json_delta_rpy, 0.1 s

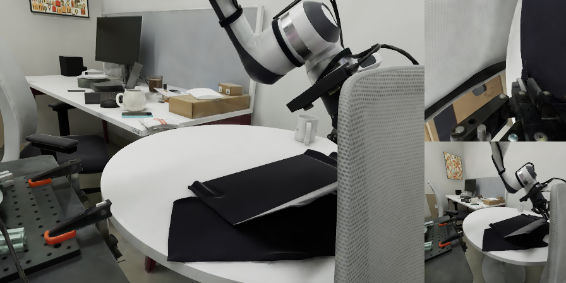R 639 -349 149, -4 -64 -77, 5 77 -64, 9. Camera 81 -541 345, 60 73 -33, 79 -61 6

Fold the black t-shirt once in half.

{"arm": {"position": {"x": -0.2, "y": -3.8, "z": -11.9}, "rotation": {"roll": -0.5, "pitch": 0.0, "yaw": -0.1}, "grip": 0.00}}
